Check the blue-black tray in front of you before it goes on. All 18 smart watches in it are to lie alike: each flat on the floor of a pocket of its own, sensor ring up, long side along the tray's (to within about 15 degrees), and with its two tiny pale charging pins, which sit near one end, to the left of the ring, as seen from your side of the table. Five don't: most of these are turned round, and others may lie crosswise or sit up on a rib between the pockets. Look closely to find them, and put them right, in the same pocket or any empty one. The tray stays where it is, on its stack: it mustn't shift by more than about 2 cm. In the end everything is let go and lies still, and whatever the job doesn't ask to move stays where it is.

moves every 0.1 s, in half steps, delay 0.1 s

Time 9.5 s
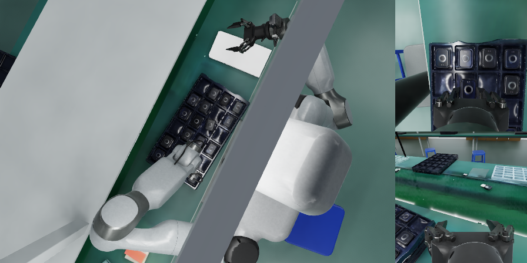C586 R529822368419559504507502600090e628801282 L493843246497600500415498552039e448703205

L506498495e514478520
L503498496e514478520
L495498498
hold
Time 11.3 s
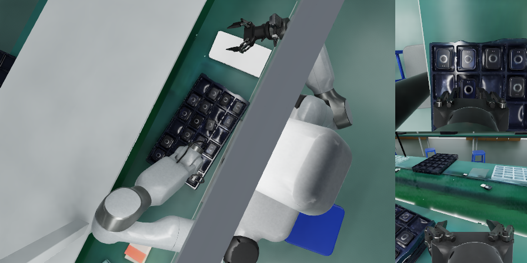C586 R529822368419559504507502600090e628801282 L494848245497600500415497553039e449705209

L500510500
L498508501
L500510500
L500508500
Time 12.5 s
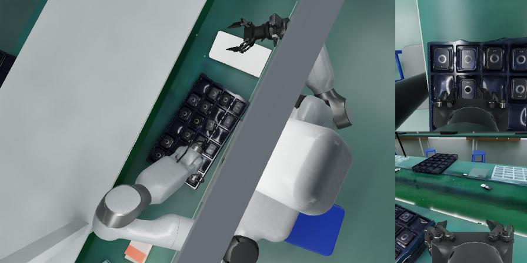C586 R529822368419559504507502600090e628801282 L494850245497600500415498553045e448707210

L500494500
L500486500
L501478502
L501474502
L482466513
L463458525
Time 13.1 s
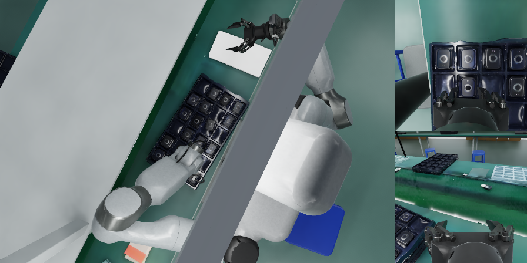C586 R529822368419559504507502600090e628801282 L493845245498600499415499553045e449703208

L442466540
L436476543
L438480542e515468504
L441492538e512480510
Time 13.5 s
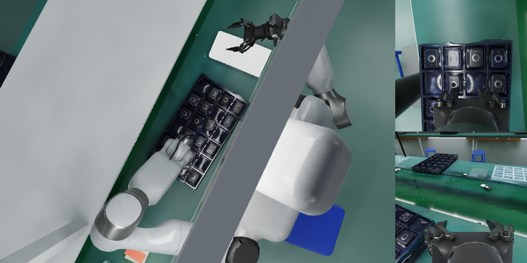C586 R529822368419559504507502600090e628801282 L483840253498600500415499553045e451697206

L445506534
L455510527
L466508521
L473506518
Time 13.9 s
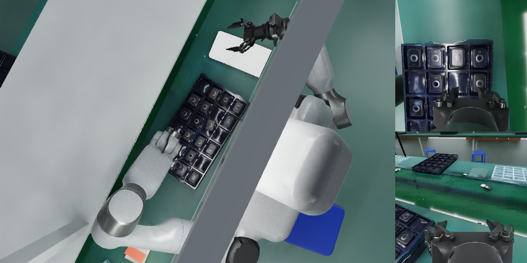C586 R529822368419559504507502600090e628801282 L474841259497600500415498553045e452696208

L480508514
L487510509
L489510505e491516495
L491508504500498500500e490516494
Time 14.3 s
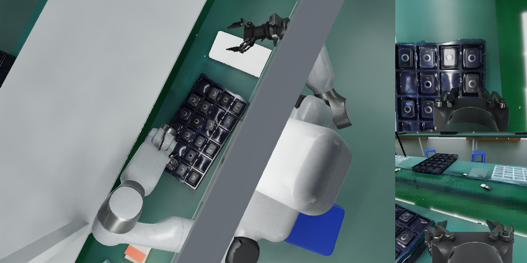C586 R529822368419559504507502600090e628801282 L470843260497600500415497553045e452698209

L493506508
L493506508
L494506505
L496506504
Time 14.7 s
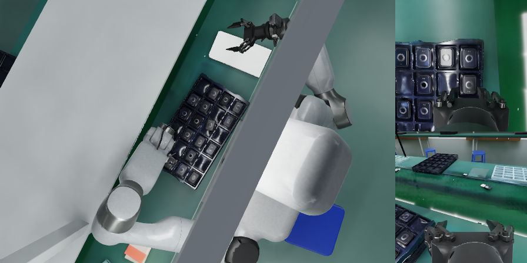C586 R529822368419559504507502600090e628801282 L469844262497600500415497552045e451700209

L496504502
hold
hold
hold
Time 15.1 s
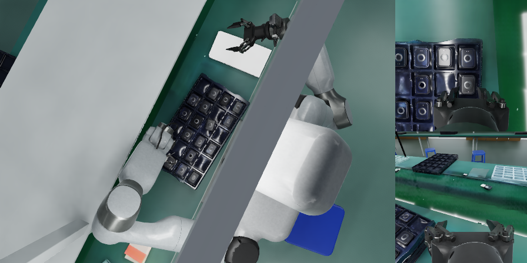C586 R529822368419559504507502600090e628801282 L468845262497600500415497552045e451700209

hold
L500504500500502500500
L500508500500506500500
L501510497500506500500
L501510497
L500510500e491518491
